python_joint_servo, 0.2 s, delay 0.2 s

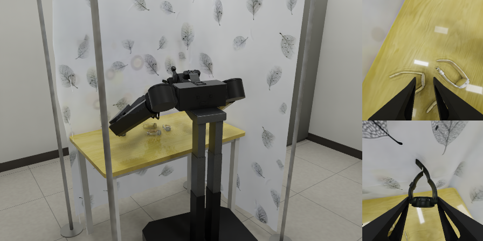R joints -62 15 54 -93 -26 -50 73, 716 -71 262, 87 7 -49, 8 -100 0, 57. L joints 50 -27 -51 86 55 -10 -72, 632 77 71, 31 -41 -86, -80 -60 0, 36. Torso joints 120. Base. Camera -1330 668 794, 87 -35 -34, -37 -93 0
right.servo_j([-1.085, 0.259, 0.942, -1.629, -0.447, -0.864, 1.279])
right.gripper.move(0.057)
left.servo_j([0.872, -0.469, -0.887, 1.507, 0.963, -0.182, -1.253])
left.gripper.move(0.036)
torso.move(0.120)
base.move(0.000, 0.000, 0.000)

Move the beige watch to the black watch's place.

right.servo_j([-1.111, 0.280, 0.956, -1.640, -0.485, -0.875, 1.266])
right.gripper.move(0.037)
left.servo_j([0.873, -0.472, -0.920, 1.497, 0.960, -0.178, -1.228])
